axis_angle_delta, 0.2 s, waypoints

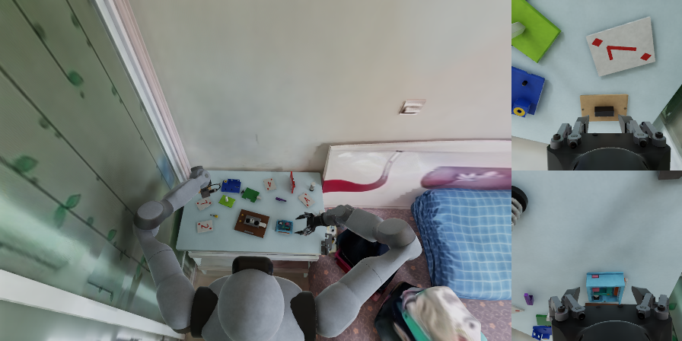R 472 -194 40, 9 71 -70, -99 13 0, 78. L 704 328 41, 40 16 -90, -37 93 0, 44. Camera -103 -24 1396, 56 3 -83, 3 -100 -2

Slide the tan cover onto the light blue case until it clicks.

right position: 0.0 0.0 0.0; rotation: -0.50 -0.63 0.59 0.1; gripper: 7.9
left position: -0.1 0.1 -0.2; rotation: -0.77 -0.14 0.62 0.2; gripper: 4.4
